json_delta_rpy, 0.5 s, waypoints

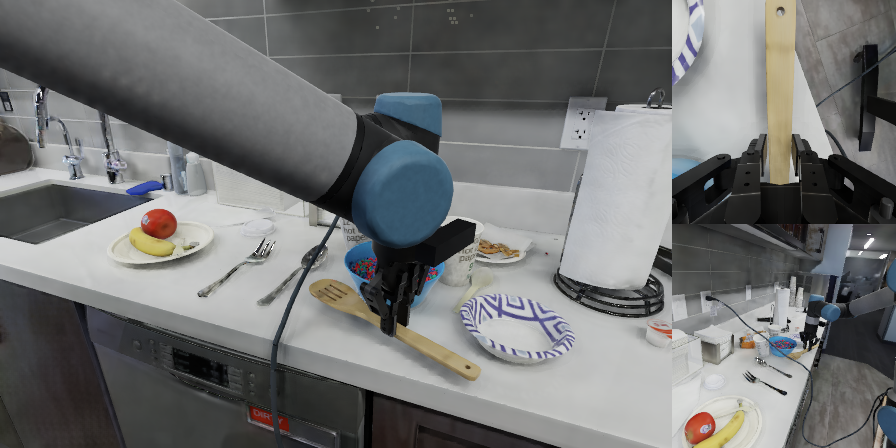R 554 -160 54, 0 1 -100, -99 10 0, 22. Camera 153 -386 390, 71 59 -39, 64 -77 -1

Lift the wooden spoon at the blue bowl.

{"arm": {"position": {"x": 0.9, "y": 0.7, "z": -24.1}, "rotation": {"roll": 0.1, "pitch": 0.0, "yaw": 0.0}, "grip": 0.00}}
